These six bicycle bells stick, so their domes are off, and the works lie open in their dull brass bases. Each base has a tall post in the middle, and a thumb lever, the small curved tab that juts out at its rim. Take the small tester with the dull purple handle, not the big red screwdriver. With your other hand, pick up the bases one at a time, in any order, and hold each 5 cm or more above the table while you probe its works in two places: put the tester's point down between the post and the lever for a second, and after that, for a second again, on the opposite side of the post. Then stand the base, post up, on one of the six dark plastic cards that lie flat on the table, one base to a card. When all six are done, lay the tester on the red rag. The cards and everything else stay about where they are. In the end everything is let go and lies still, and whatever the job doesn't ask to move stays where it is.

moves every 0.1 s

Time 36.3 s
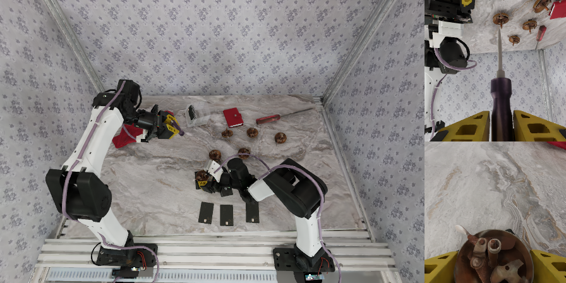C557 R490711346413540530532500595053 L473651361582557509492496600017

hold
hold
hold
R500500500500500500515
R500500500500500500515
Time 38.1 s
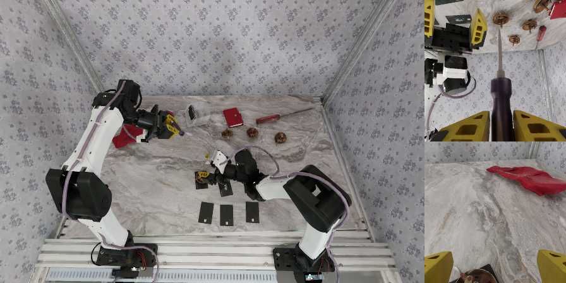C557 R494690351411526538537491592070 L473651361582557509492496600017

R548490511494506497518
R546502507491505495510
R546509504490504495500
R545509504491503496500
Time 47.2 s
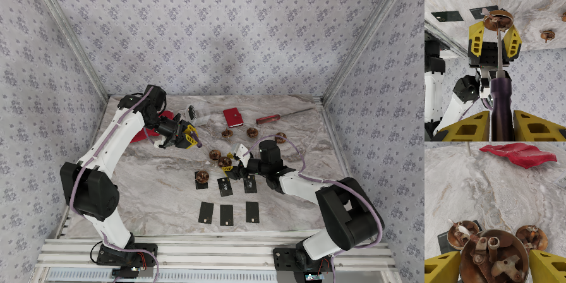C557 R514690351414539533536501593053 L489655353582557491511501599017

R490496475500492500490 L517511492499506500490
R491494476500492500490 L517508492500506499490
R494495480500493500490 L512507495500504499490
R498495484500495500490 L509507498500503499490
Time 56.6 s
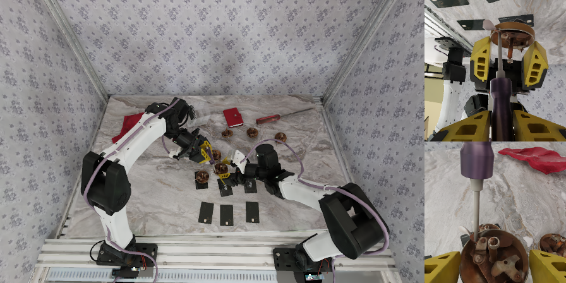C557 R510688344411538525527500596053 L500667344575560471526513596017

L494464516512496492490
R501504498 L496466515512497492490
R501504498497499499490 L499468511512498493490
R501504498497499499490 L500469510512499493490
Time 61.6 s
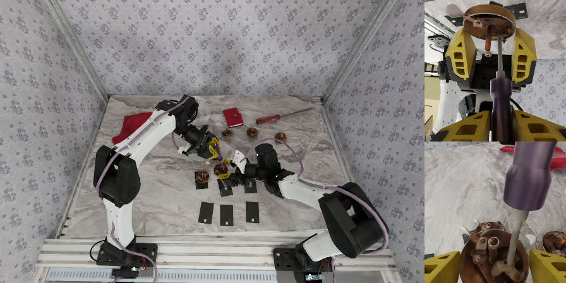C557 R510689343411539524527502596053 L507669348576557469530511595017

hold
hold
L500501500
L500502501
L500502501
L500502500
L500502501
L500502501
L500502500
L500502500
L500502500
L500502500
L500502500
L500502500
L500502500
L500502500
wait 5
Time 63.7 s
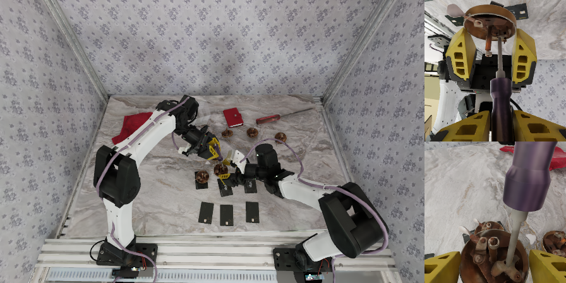C557 R510689343411539524527502596053 L507669348576557469530511595017

L499500501
L499499501
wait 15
L498495499502500499490
L497489498503500498490
L495478496506499497490
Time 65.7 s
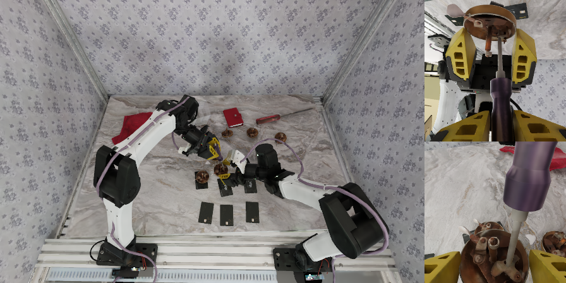C557 R510689343411539524527502596053 L507668348576557469530511595017

L493466494510499495490
L488458494512498494490
R500505500 L486453494512497493490
R501510499496501498490 L476460502508493493490
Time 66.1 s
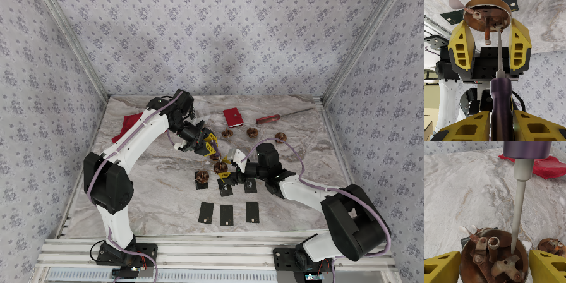C557 R510686344410536525527499596053 L504660348577559478528500596017

R501510499496501498490 L468469508505490494490
R501510499496501498490 L470478508502491494490
R499509493497501498490 L469483509500491495490
R496509488497501499490 L469483509500491495490
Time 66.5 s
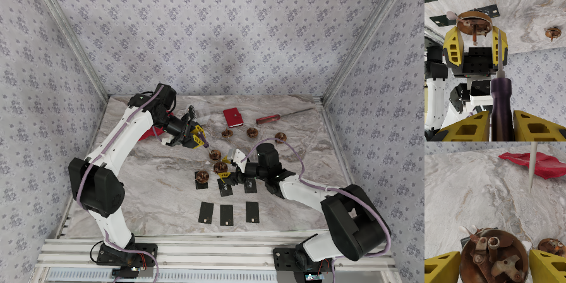C557 R509686343410536525526499596053 L493657354580559489516497599017

R496509485497502500490 L467483509500490495490
R492508473498504501490 L467482508500490495490
R488502466501506503490 L471481505501491495490
R486496464503507505490 L476482503501493495490
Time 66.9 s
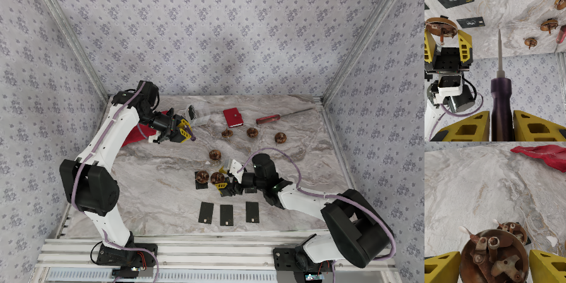C557 R506690332410537522524501597053 L482656360580560499503498600017

R485493468504509507490 L486483498501496495490
R487495472504511507490 L495483494501498495490
R488496473504511507490 L501483491502500494490
R489503476503511507490 L503483491502501494490
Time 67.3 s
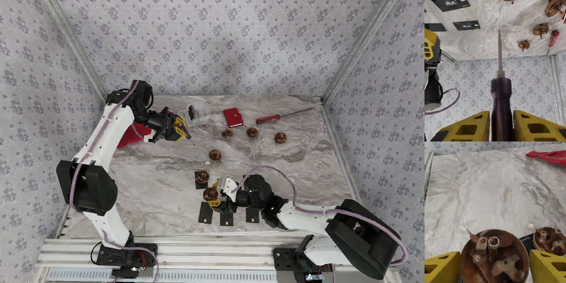C557 R500691320409534523524500597053 L479656361580560501500498600017

R490509480503512507490 L503483491502501494490
R494509489503512506490 L503483491502501494490
R497518496501511504490 L503485492501501494490
R499517502501510503490 L503488494501501495490
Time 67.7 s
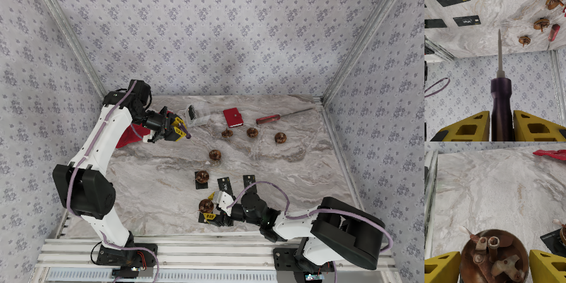C557 R496698311409532526527500596053 L479652359581558502500496600017

R500516502501509503490 L503494498499501496490
R501514502500507501490
R502510503500507501490
R503509505500506500490 L500502501
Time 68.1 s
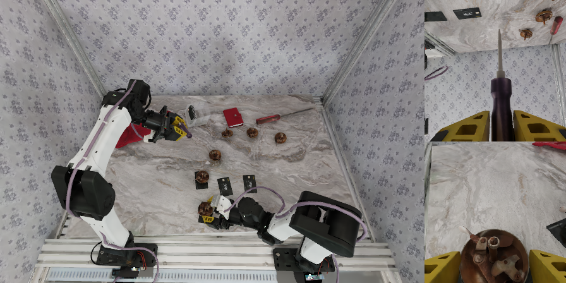C557 R495703310410534528530500596053 L480651359583555502501496600017

R503511504499505499490 L499503501
R504509503499505499490 L499503501
R503508503499505499490 L499503502
R503508504499505499490 L500503501
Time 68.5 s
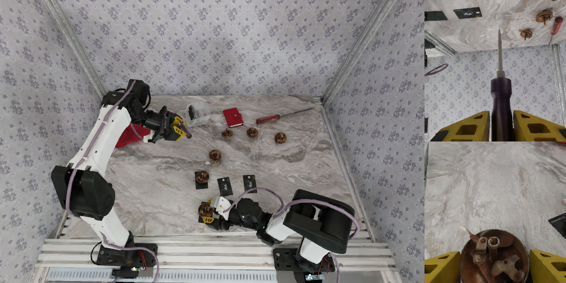C557 R496706310411536528530500595053 L479651359583555502501496600017

R503510504499505498490 L500503502
R503511504499505498490 L500503502
R502508504499504499490 L500503502
R502504504500504500490 L500502502
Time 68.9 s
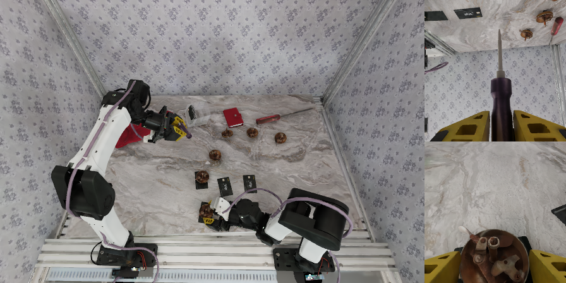C557 R496709310412539528530501595053 L479651359583555501501497600017

R501501504500504500490 L500502502
R500499504500504501490
R501499504500504501490
R501499504500504501490
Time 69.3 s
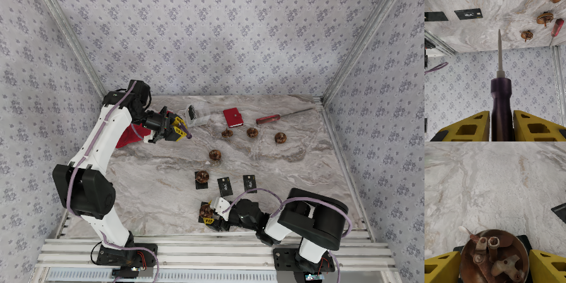C557 R496709310412539528531501595053 L479652359583556501501497600017

R500499504501504501490
R500500503
hold
hold
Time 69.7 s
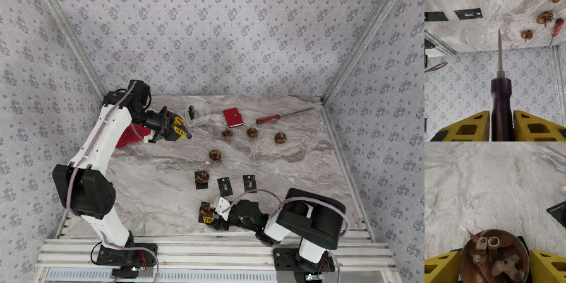C557 R496709311413538531534501594053 L479652359583556501501497600017

hold
R501500499500499500515
R501501499499499499515
R501501498499499499512
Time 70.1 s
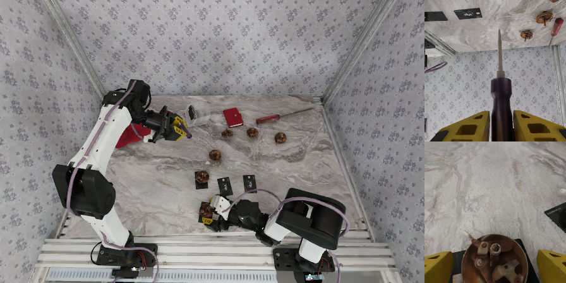C557 R496708311413537532535500594066 L479651359583555501501497600017

R501502498
R501502499
R502502499
R502499499500500500500
R501496499
R501486499502500503500
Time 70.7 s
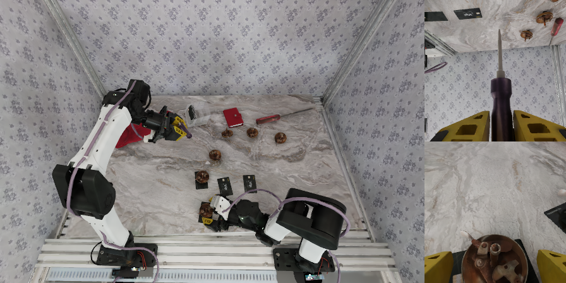C557 R496708311413537532535500594066 L479651359583555501501497600017

R501478499503500506500
R503468503504501507500
R506464506504501507500
R510464518503504505500
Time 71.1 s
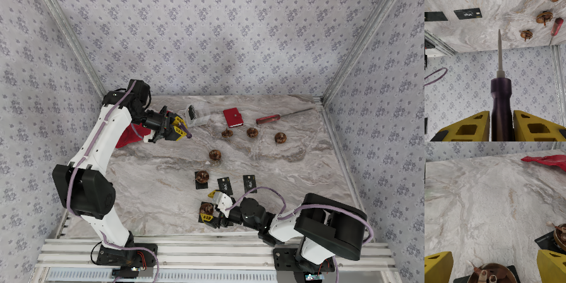C557 R495695313410525535536498593066 L479651359583555501501497600017

R513470528501506502500
R513485536498507497518
R511493539496507495518
R510499537495506494509
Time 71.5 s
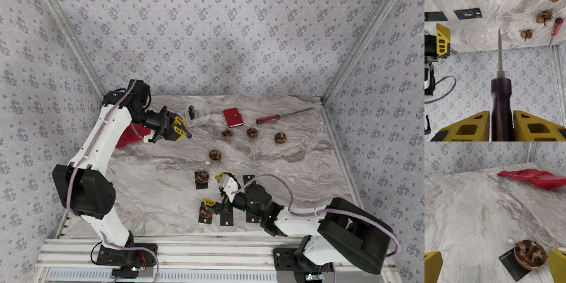C557 R500687326414522545546499589083 L479651359583555501501497600017

R511504537494505494500
R510504538495505494500
R510504540496506494500
R505508526496503494500
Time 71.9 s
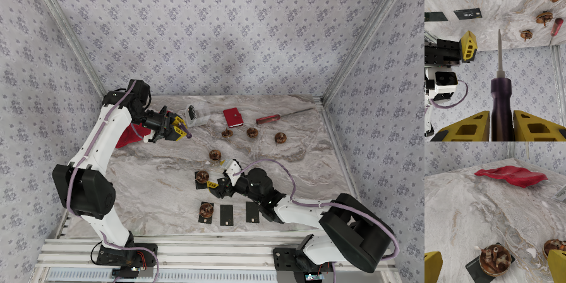C557 R504684339419526553554500584083 L479652359583556501501497600017

R506514526495503494500
R508517530495504494500
R510516540495506494500
R510516541496506494500
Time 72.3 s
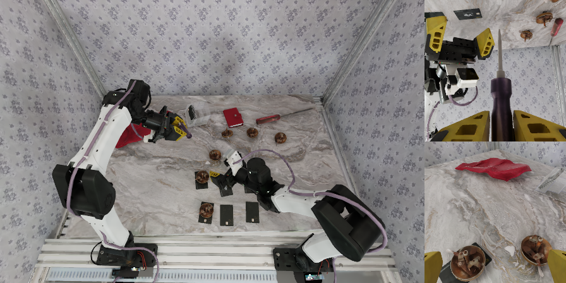C557 R506687348423530557560502580083 L479652359583556501501497600017

R508517535496505495500
R507518529497503495500
R506518523497502495500
R504514515498501496500
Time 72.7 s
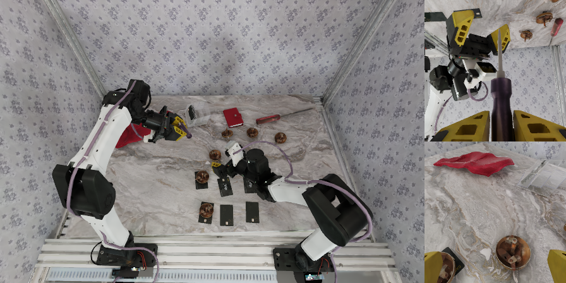C557 R509690359429534561566502575083 L479652359583556501501497600017

R502512512498500497500
R502513511498500497500
R502513513498501497500
R503513511498501497500
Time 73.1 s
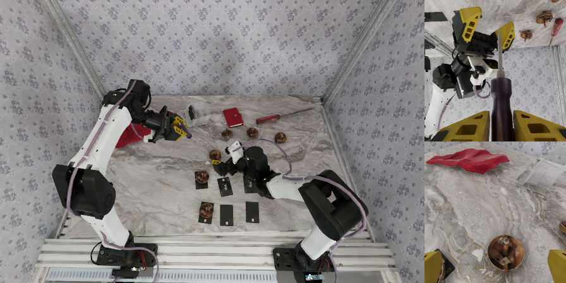C557 R510692362430536562567502574083 L479652359583556501501497600017

R502512510499500497500
R503512511499501497500
R503512512499501497500
R503510511
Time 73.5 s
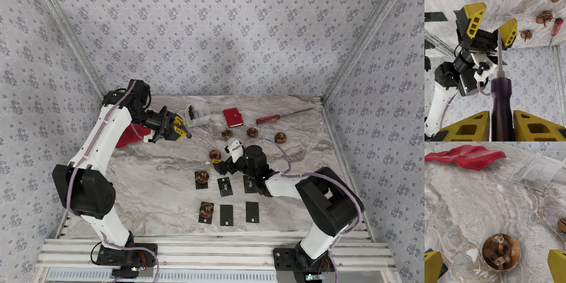C557 R511694364431537563568503573083 L479652359583556501501497600017

R502508509
R502507506
R501506504
R501506504
R501506504
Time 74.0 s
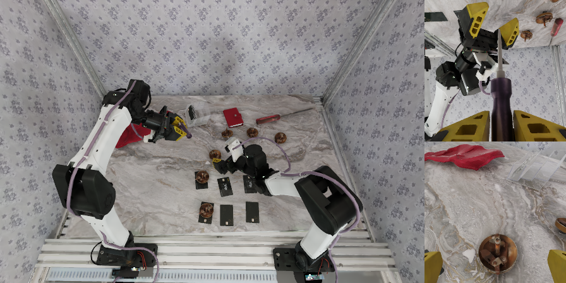C557 R511695365432537563568503573083 L479652359583556501501497600017

R501506504
R501505503
R500503502
hold
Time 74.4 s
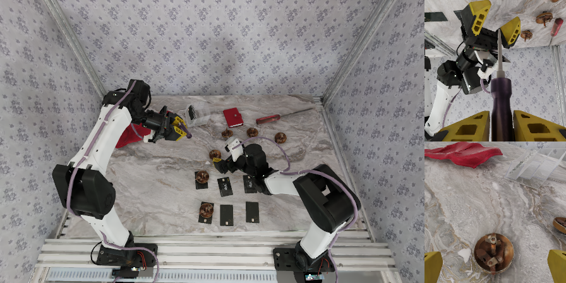C557 R511696366432538563569501573083 L479652359583556501501497600017

hold
R500502499
R500503498
R500502499
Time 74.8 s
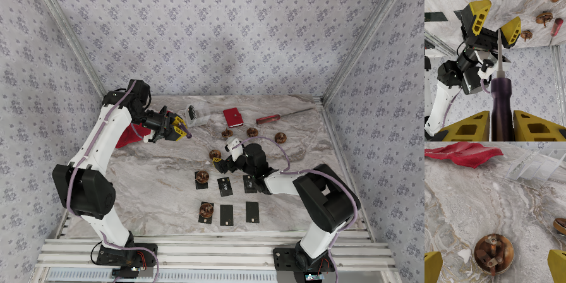C557 R511696366432538563568501573083 L479652359583556501501497600017

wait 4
R497504502
R495508504
R490513509502500501500
R486514513504500503500
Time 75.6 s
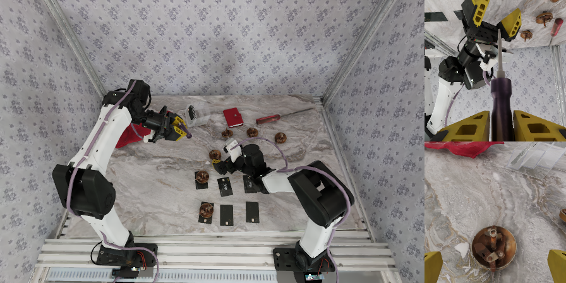C557 R511700367433541561568502573083 L479652359583556501501497600017

R487505512506501504500
R487499513507501504500
R486493512508501505500
R485493513508501505500
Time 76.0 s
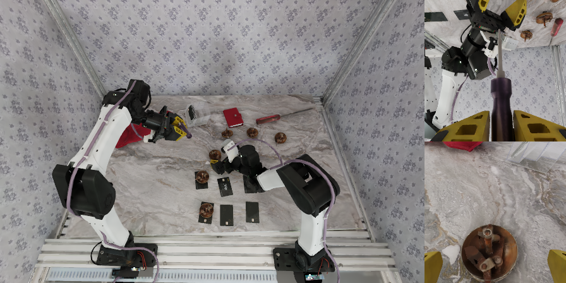C557 R509707370433541561568502573083 L479652359583556501501497600017

R489494508506501504500
R492495505505501503500
R493494505504502503500
R493496505504502502500
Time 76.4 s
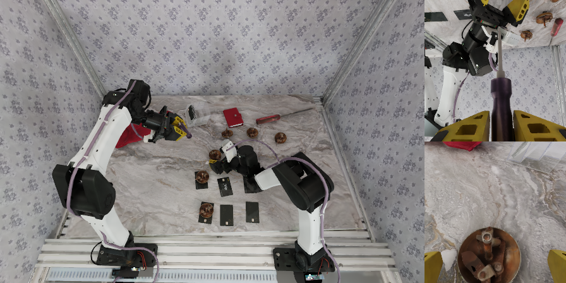C557 R507709371432540561568502574083 L479652359583556501501497600017

R494498504503502502500
R495499502503501502500
R495499502502501502500
R495498503502502502500
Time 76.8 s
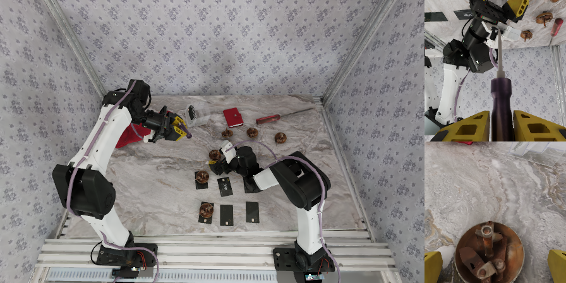C557 R507711371432541561567502574083 L479652359583556501501497600017

R495495503503502502500
R496494503503502502500
R496493503503502502500
R496493502503502502500
R496493502503502502500
R495493502503502502500
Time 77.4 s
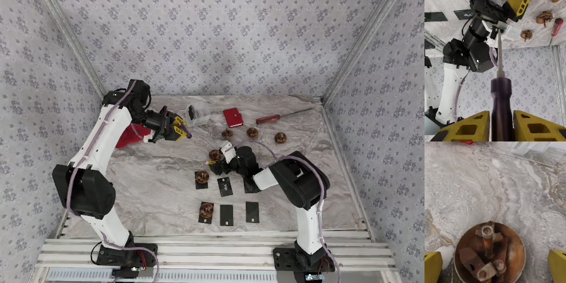C557 R506712372432541561567502574083 L479652359583556501501497600017

R496494502503502502500
R498495502502501502500
R500497503
R501498502
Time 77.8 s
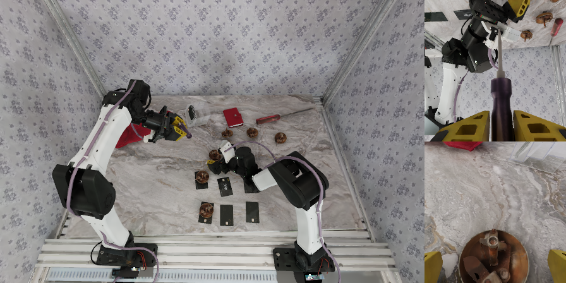C557 R505710372432538562568502574083 L479652359583556501501497600017

hold
hold
hold
R501501501500500499460
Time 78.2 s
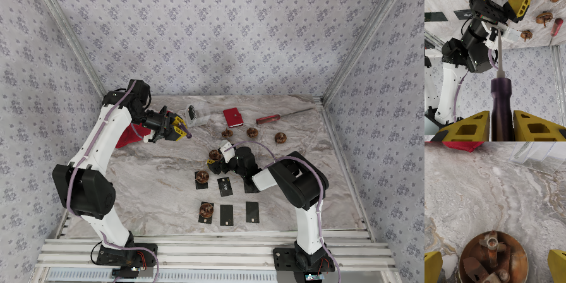C557 R505710372432538562568502573074 L479652359583556501501497600017

R501501500500500499460
R501501500500500499473
R501501500500500499485
R500501500500500500485
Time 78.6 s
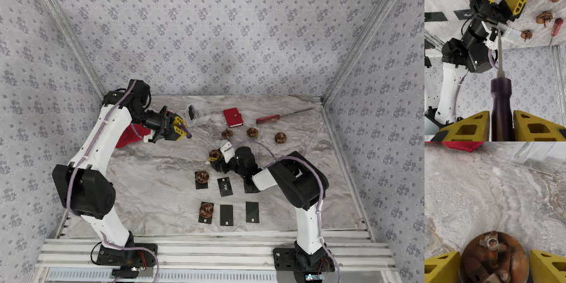C557 R505710372432538562568502573054 L479652359583556501501497600017

R500501500500500500485
R500497499
R500493499501500500490
R501482497502500501490
R502472495503501502490
R503459488503501502490
R504448482504501502490
R503452480503501502490
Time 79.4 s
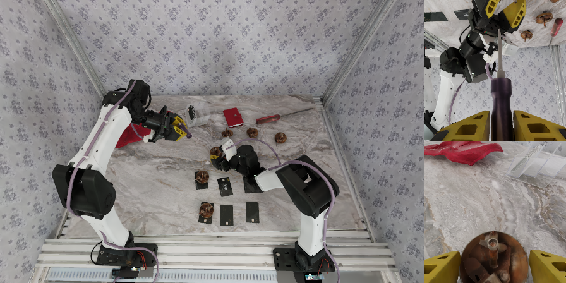C557 R506700371432535565569500573054 L479652359583556501501497600017

R504462472 L501501496501501500490
R507474464497501500490 L503502493502502500490
R509483462495502498490 L503503492503502500490
R509485459495502499490 L506505484506505500490
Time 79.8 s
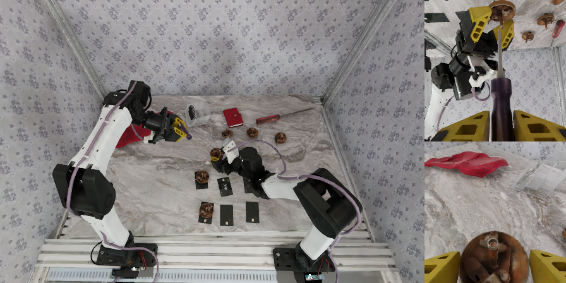C557 R507692363432534565569500572054 L479653359583556500501498600017

R511488456496503499490 L508504477509507500490
R512495459496503499490 L509500476511508499490
R512499462496504499490 L513499469515511499490
R511500466496504499490 L515503465517513498490
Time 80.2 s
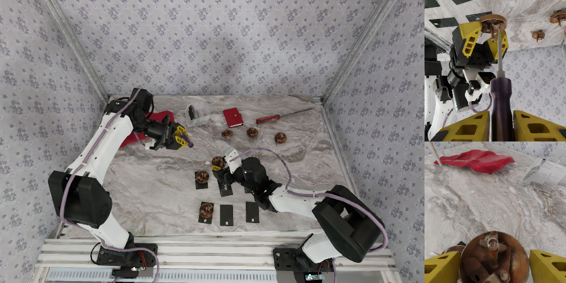C557 R508689350433536565570501572054 L481656350583556497509493599017

R511501472497504499490 L513504468516512498490
R509500482498503500490 L515504471516512498490
R508499491499503500490 L516503477516512498490
R506500494 L516504478514511498490
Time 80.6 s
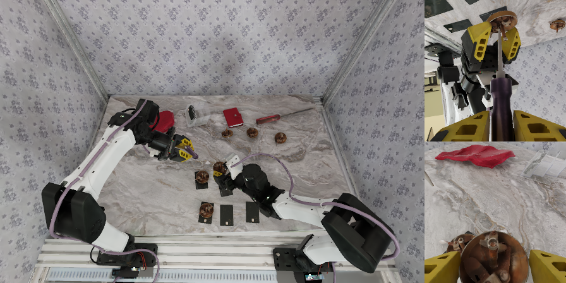C557 R509689346435538566572501570054 L486658341583556492520484597017

R505499494 L517504483513510498490
R504498493 L515503489511509498490
R504498493 L515503492510508498490
R503497494 L512503495509507499490
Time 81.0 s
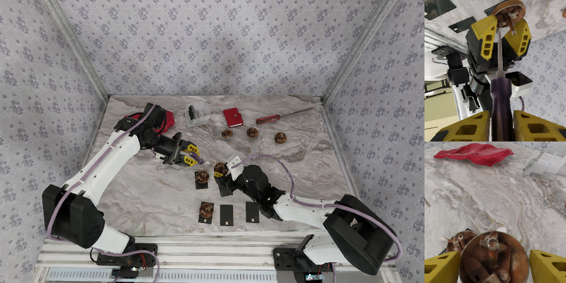C557 R510689345436539566572501569054 L490659337583555489528477593017

R501497497 L511504497507505499490
L510504500505504500490
L511505502504504500490
L511506503503504500490
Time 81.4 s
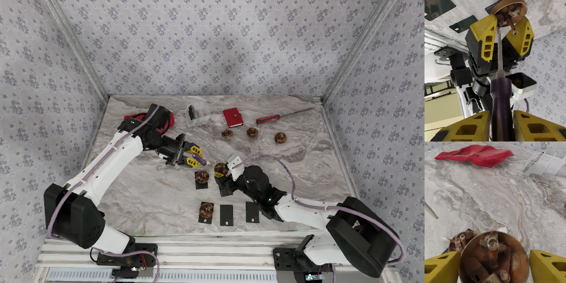C557 R510688344436538566572502569054 L492660336582556487531476592017

L511505505503504500490
L509501505504503499490
L507498504505502499490
L505498503505502499490
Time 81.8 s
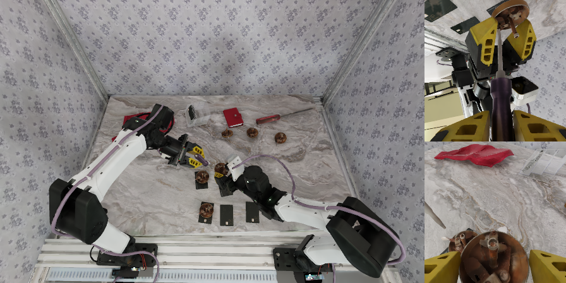C557 R511688344436538566572502569054 L493661336582556485533477592017

L505498503505502499490
L505498503504502499490
L505498503504501499490
L504499503504501499490
L503500502
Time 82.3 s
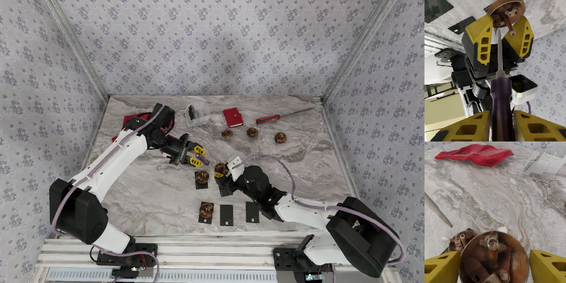C557 R511688344436538566572502569054 L494661337582556485534474591017

L501500502
L501501500
hold
hold
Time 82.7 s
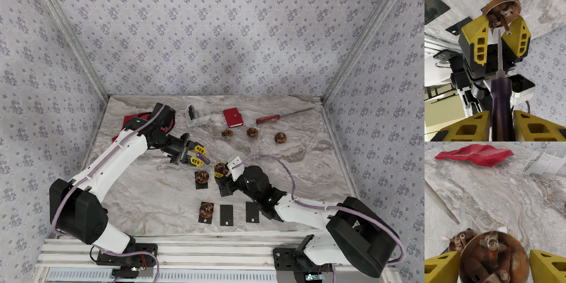C557 R511688344436538566572502569054 L495661337582556486534472590017

hold
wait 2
L506504498498502501490
L512508497497504501490
L518512498495506501490
